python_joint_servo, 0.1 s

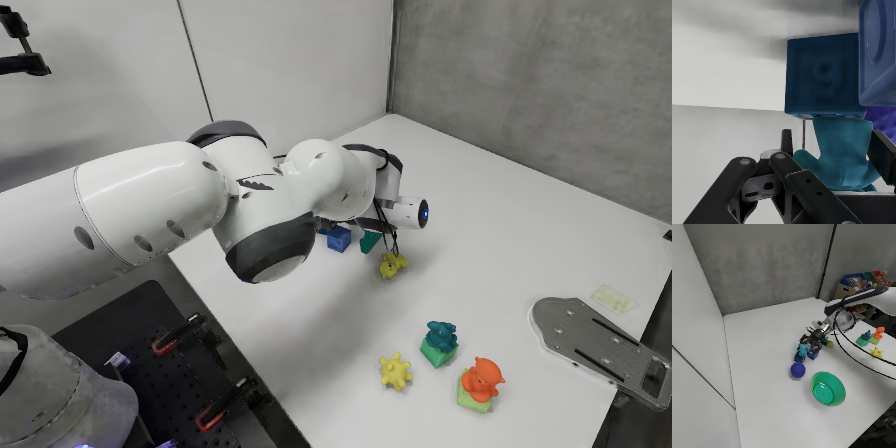R joints -19 81 27 -62 36 113 -131, 672 194 76, -13 89 -44, -99 -16 -3, 59. Camera 169 -393 737, 50 54 -68, 72 -70 -2
arm.servo_j([-0.327, 1.421, 0.473, -1.087, 0.630, 1.978, -2.293])
arm.gripper.move(0.059)

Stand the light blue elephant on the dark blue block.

arm.servo_j([-0.360, 1.418, 0.456, -1.057, 0.621, 1.924, -2.290])
arm.gripper.move(0.060)
